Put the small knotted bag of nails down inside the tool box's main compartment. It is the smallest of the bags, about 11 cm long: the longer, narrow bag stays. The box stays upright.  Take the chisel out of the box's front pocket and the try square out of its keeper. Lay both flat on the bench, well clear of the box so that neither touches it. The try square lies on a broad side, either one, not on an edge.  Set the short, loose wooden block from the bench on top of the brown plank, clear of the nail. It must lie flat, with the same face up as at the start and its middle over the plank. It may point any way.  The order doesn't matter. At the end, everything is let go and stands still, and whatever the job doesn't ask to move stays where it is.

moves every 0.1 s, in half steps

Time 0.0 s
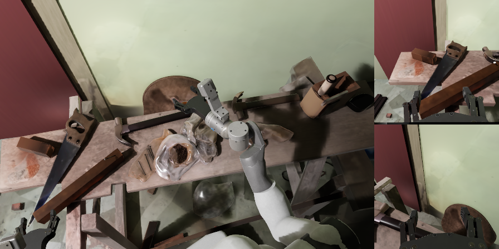C562 R495699386438525574576499565073e574727282 L393707289473529592596500528073e454723173

L489512526496492499500
L477522551495484496500
L482522562496484494500
L481522563496484494500
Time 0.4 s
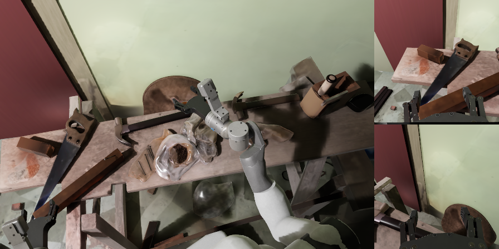C562 R495699386438525574576499565073e574727282 L388711297464533587592499539073e452725183

L480522567496482494500
L483520564496484494500
L483520564496484494500e493506574
L479524565496482494500e494502576
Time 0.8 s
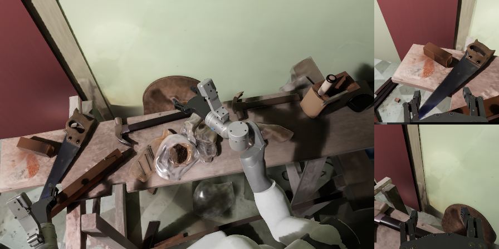C562 R495699386438525574576499565073e574727282 L383716309453538580586498552073e451728199

L483524564494486494500
L483522564494486494500
L476522566495482496500
L481524563495484496500
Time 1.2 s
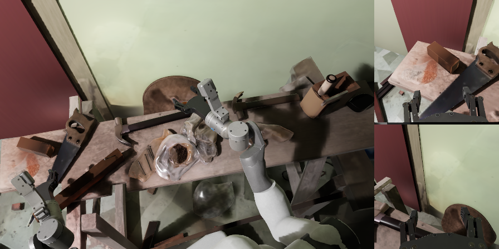C562 R495699386438525574576499565073e574727282 L378721322445543571578498562073e452727215

L483522564494484494500
L480520567494482494500
L483518566496482494500
L484516567496482494500e491464571
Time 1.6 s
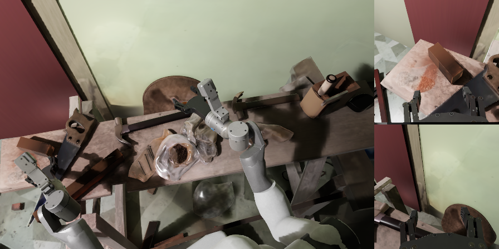C562 R495699386438525574576499565073e574727282 L373726334438548561569498572073e454722231

L484516567494482494500e485456571
L484510562493484495500
L493506542497490497500
L495504532497492497500
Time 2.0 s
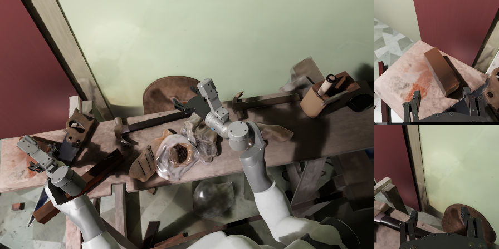C562 R495699386438525574576499565073e574727282 L370728344433552553561499579073e452714243

L491506531497490497500e483468530
L494502534499492497500e477466528
L489500524496494501500
L493502519496494499500
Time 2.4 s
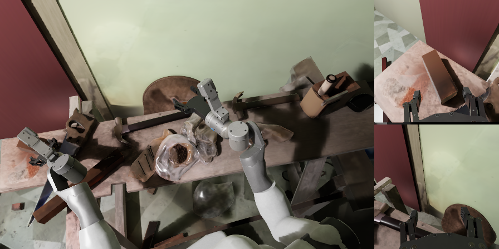C562 R495699386438525574576499565073e574727282 L369729349431554548556499583073e449708248

L498502518
L498502516498496499500e485478512
L497502514498494499500e481476510
L491498512
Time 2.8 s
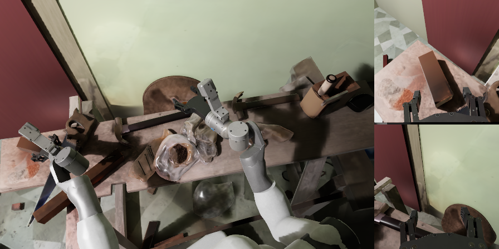C562 R495699386438525574576499565073e574727282 L368730352430556545554499584073e447703251

L494500511498496499500
L496500505
L501498504
hold
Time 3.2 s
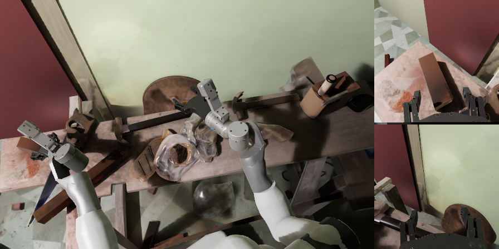C562 R495699386438525574576499565073e574727282 L368730353430556543552500585073e447701253

hold
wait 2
L490524503
L483544507
L478550501
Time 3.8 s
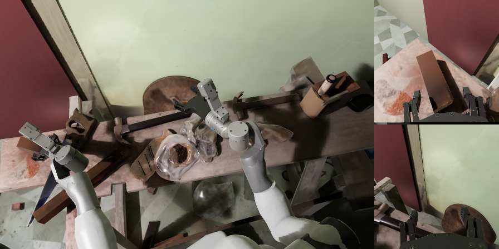C562 R495699386438525574576499565073e574727282 L366735354430556544553499585073e446700254

L481532500
L484524498499498502495
L484520498499498502495
L488520498e485488499
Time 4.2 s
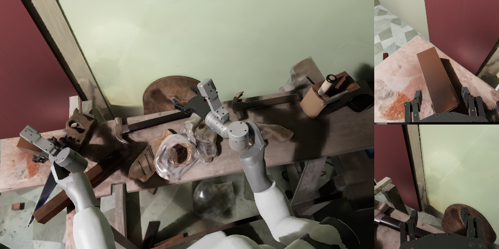C562 R495699386438525574576499565073e574727282 L363741355430556543552499586068e445697255

L488514498e484490498
L487508495
L490504492499500502489
L491502488499500502489
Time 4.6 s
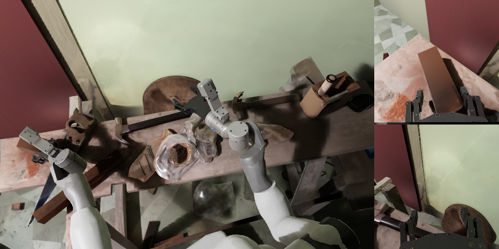C562 R495699386438525574576499565073e574727282 L362742354429556543552499586062e443696254

L490502486499500502483
L491504484498500499489
L493504489498500499460
L494502494500500500460
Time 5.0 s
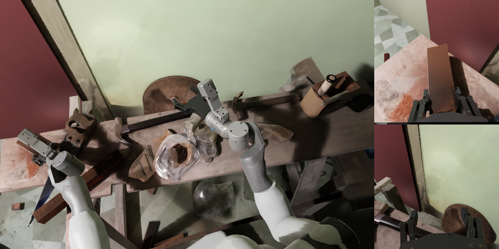C562 R495699386438525574576499565073e574727282 L361742352429556543552500585042e442698253

L497502497500500500460
L497502497500500500460
L499502497500500500460
L499502497
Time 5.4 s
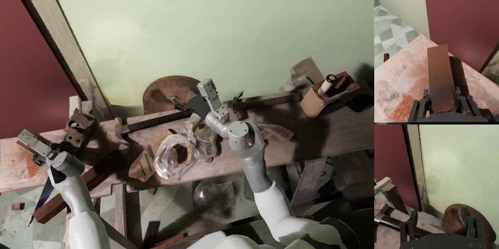C562 R495699386438525574576499565073e574727282 L360742352429556544552500585042e442699252

hold
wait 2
L505468493
L512436490
L513410494
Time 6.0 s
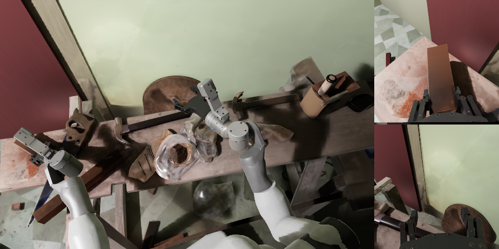C562 R495699386438525574576499565073e574727282 L362735350430557543552501585042e442700251

L514410497
L507444498
L503476503
L502496501
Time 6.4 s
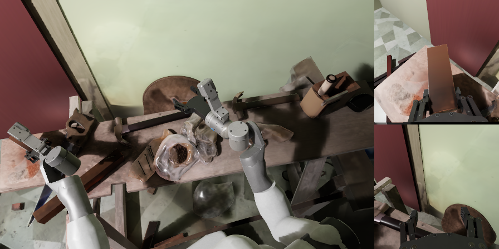C562 R495699386438525574576499565073e574727282 L363726350429556543552500585042e442701250

L501496503
L501496503
L501496503
L501494503
L501496503
L501496503
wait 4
L525500484
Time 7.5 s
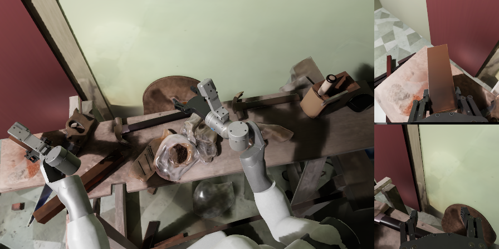C562 R495699386438525574576499565073e574727282 L364725349429556543552500585042e443702250

L550500467
L562506465
L560506462
L561504460
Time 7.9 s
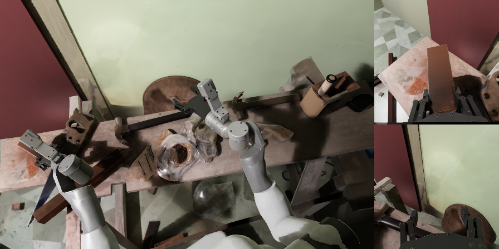C562 R495699386438525574576499565073e574727282 L375725342429555543552500585042e449712244

L560504462e518538462
L560504462e516534461
L557500459
L558504462
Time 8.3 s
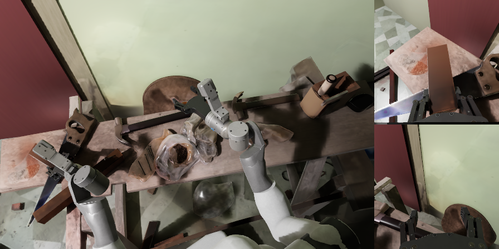C562 R495699386438525574576499565073e574727282 L385724335429555543552500586042e454718238

L562506463
L563504461
L562504465
L562504465
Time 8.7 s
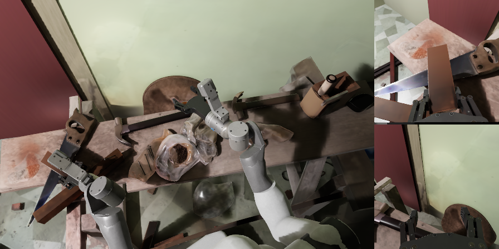C562 R495699386438525574576499565073e574727282 L399724326429555543552500586042e463724231

L557504465
L549504469e525516473
L539504476e518512479
L528512482
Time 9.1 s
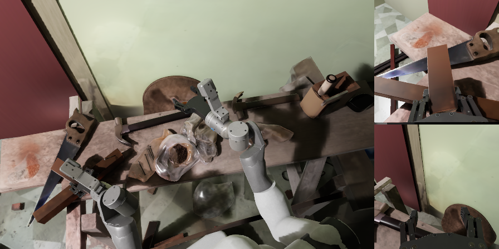C562 R495699386438525574576499565073e574727282 L408725321429555543552499585042e468727226

L519520488
L516520491
L512516491
L509514493
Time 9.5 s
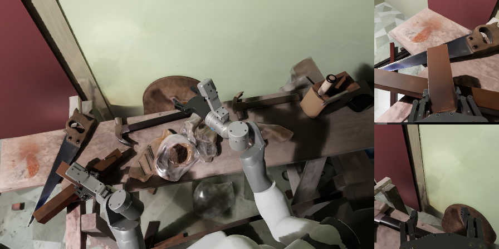C562 R495699386438525574576499565073e574727282 L411727319429556543552499585042e470729223

L509514493
L508514495
L508514495
L506510496
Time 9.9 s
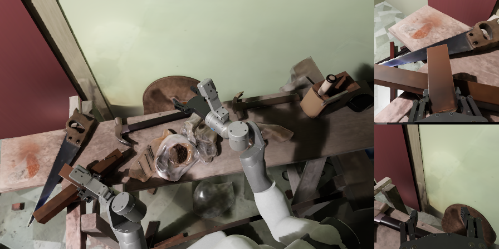C562 R495699386438525574576499565073e574727282 L412730318429556543552499585042e470729222

L503506497
hold
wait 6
L498500499500500500517
L500500500500500500517
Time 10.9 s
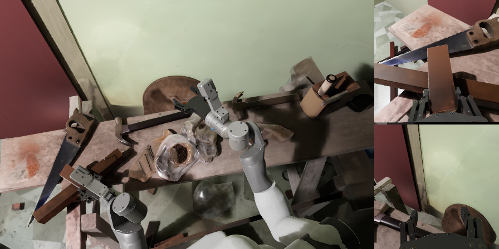C562 R495699386438525574576499565073e574727282 L413730318429556544552500585048e471729221

L500500500500498500514
hold
hold
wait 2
L516466491500500500508
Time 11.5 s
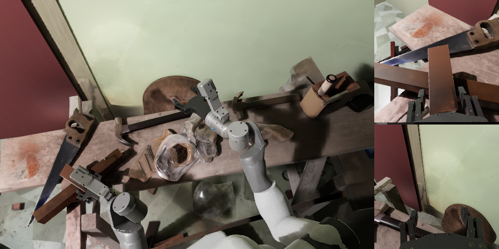C562 R495699386438525574576499565073e574727282 L413729317429556543551500586058e472729222

L530430483500500500508
L537412481506504502512
L521448488506502502509
L505488493502500501505
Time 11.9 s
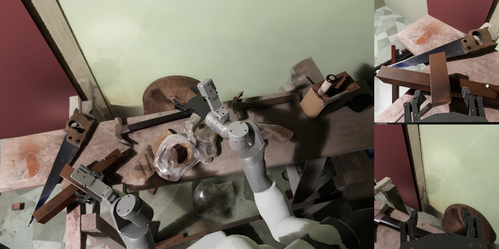C562 R495699386438525574576499565073e574727281 L418717314429554545553499585071e479728225

hold
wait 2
R528502493497504509500
R559504485495508519500
R574510482494510523500
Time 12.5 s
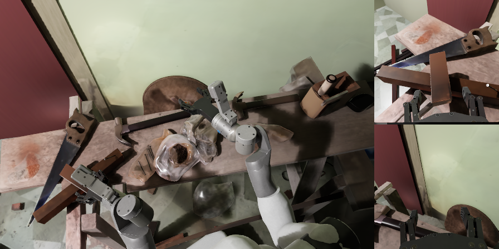C562 R502699385438521576578507562073e575728275 L418717314429554545553500585071e479728225

R549510488495508513500
R549510488495508513500e525502460
R561506484493508521500e529502449
R578514484493510521500
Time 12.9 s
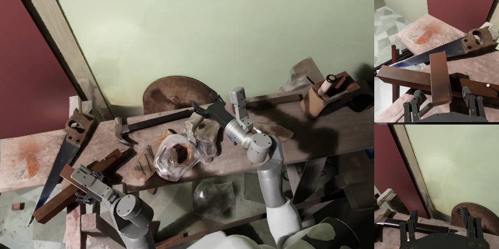C562 R513700382439516578579520557073e579729265 L418717314429554545553500585071e479728225

R551508489495508513500
R549510488495508513500
R561504484495508519500e528494453
R574510482493510521500e535490445
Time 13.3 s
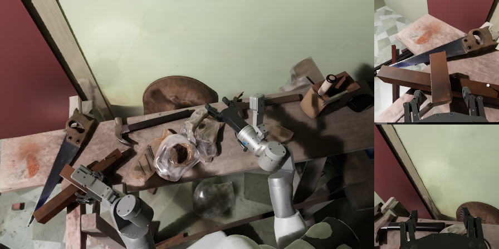C562 R524701379442510581579533552073e582729255 L418717314429554545553500585071e479728225

R553512489494508511500
R551510489495508513500
R561506484495508519500e525486454
R574510482493510521500e535482449
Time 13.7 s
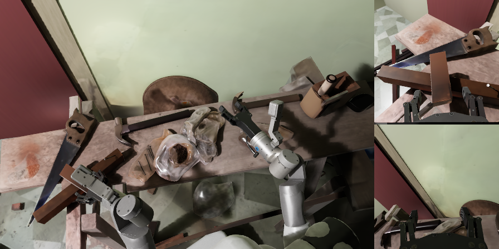C562 R536702376445506583576545547073e585727247 L418717314429554545553500585071e479728225

R551512489494508511500
R551510489495508513500
R563506484494508521500e526480458
R576510485493512521500e537476456
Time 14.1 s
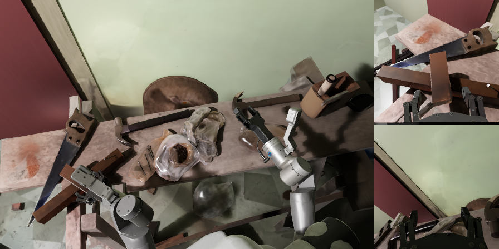C562 R548702373449502586571557541073e589724239 L418717314429554545553500585071e479728225

R550514490495508509500
R548510490494506511500
R564506489493508521500e524478468
R576512489492512523500e532474465
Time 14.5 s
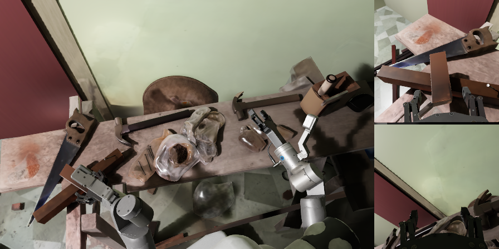C562 R559703371454499589565568534073e593720234 L418717314429554545553500585071e479728225

R547514494495508509500
R546510495496506511500
R563506495494508521500e524480481
R576514495492512523500e531476479
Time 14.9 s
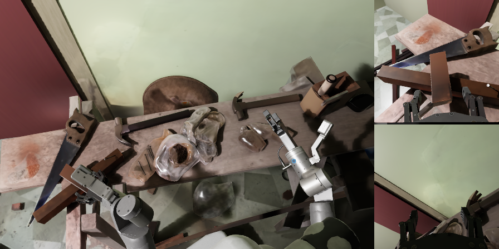C562 R569704370458497591558576529073e596717230 L418717314429554545553500585071e479728225

R575516497491510520493
R575512499492510523493
R574510501493512521495
R573510503493512521494e526482492
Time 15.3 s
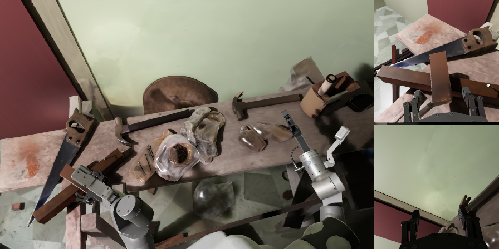C562 R583706370466496594547586521066e598716228 L418717314429554545553500585071e479728225

R575508504492510523495e534480493
R571514502491510520500
R571512502493510521495
R574510501494510523500e518488498
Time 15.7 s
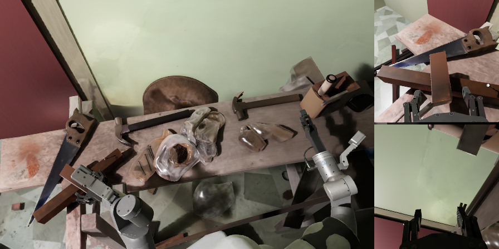C562 R600707371474495597530594513060e602713227 L418717314429554545553500585071e479728225

R573508503492512523500e523486500
R571510502491510520500
R571508502493510521500
R567508503493510519500
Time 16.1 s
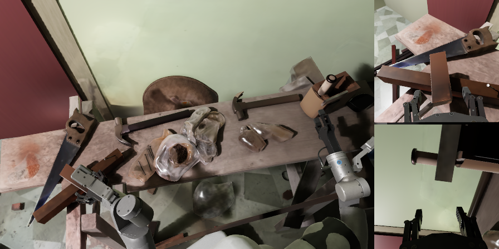C562 R614709371482497598515599505058e605711228 L418717314429554545553500585071e479728225

R542504502498506512500
R533502501498504510492e516490502
R533502501498504512492e521486501
R533504501495506509495
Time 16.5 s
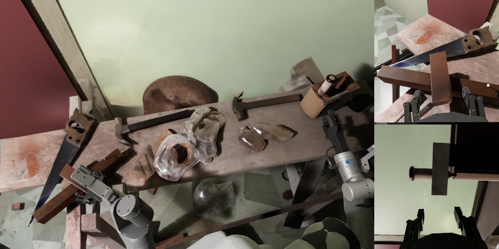C562 R621710372486498599506600503051e608710228 L418717314429554545553500585071e479728225

R527504501495504507500
R523502502498502506500
R519504500498502506500
R517502500498502506500
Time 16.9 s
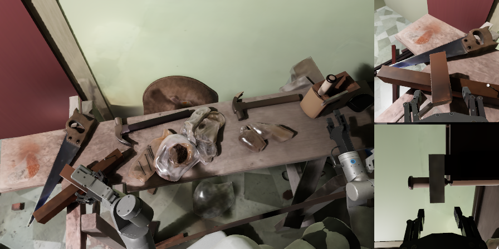C562 R626710372488499599502600501051e609710229 L418717314429554545553500585071e479728225

R515502501499502504500
R515502501499502504500
R515502501
R508500501
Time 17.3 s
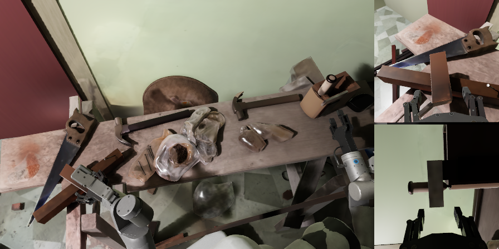C562 R628711372489499599499600501051e609710229 L418717314429554545553500585071e479728225

hold
hold
hold
R498494529499502502500
R496492552
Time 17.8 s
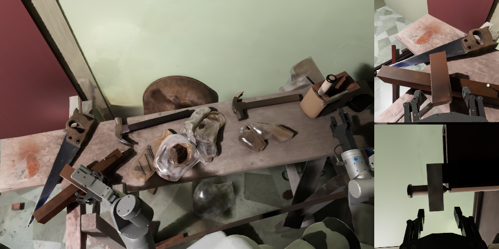C562 R629710375490500600499600500051e610711232 L418717314429554545553500585071e479728225

R493490555
R497496531e494520534
R497498526500500500493e487522531
R499498527501500503493
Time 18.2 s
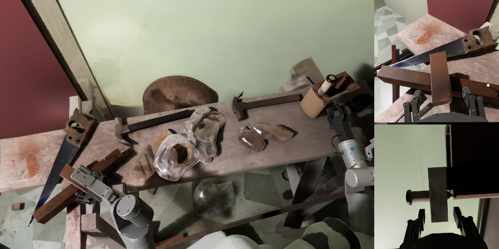C562 R628709382490500600499600500047e610714239 L418717314429554545553500585071e479728225

R496498528502500501495
R496500524
R498500518
R498500516e491512520
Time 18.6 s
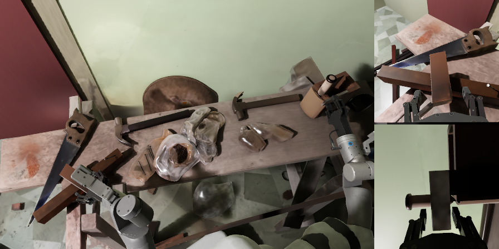C562 R628709387490499599499600501044e611715243 L418717314429554545553500585071e479728225

R498500516e488514521
R499498515
R499500515
R498500510500500500460
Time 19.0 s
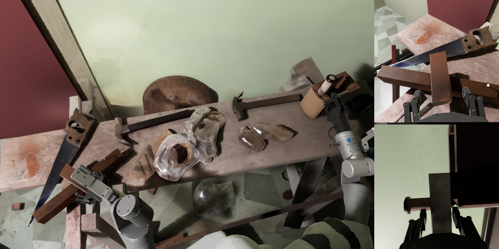C562 R627709389490499599499600501038e610717246 L418717314429554545553500585071e479728225

R499500504500500500460
R500500500500500500469
R500498500500500500469
R499498502500500500469
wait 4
R500484500
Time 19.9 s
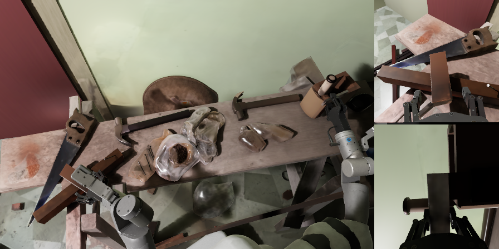C562 R627709390490500599498600500032e610717247 L418717314429554545553500585071e479728225

R500470500
R500454500
R501448498501498498490
R501444498e495506515
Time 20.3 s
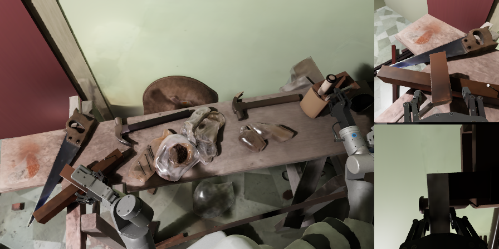C562 R627701390489500599498600500032e611716248 L418717314429554545553500585071e479728225

R501442498e489512519
R503438499
R501440498
R500440500
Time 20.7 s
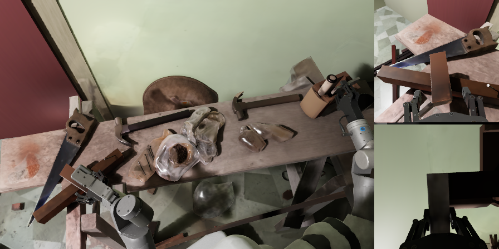C562 R627689390489500599498600500032e611717251 L418717314429554545553500585071e479728225

R500442500e490510533
R500442500e486516540
R503436499
R501460498
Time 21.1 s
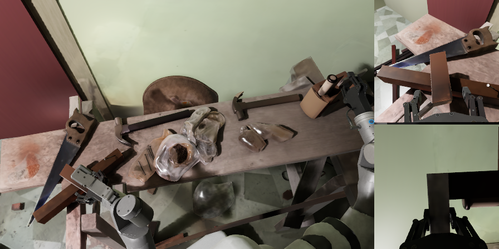C562 R628679390489500599499600500032e610718257 L418717314429554545553500585071e479728225

R500484500e496504511
Re493506508
hold
hold
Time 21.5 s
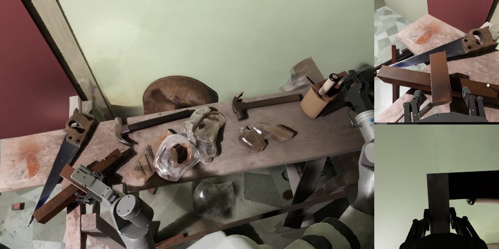C562 R627678390489500599499600500032e610718258 L418717314429554545553500585071e479728225

hold
hold
R497514490491494488490
R492526482483486477490
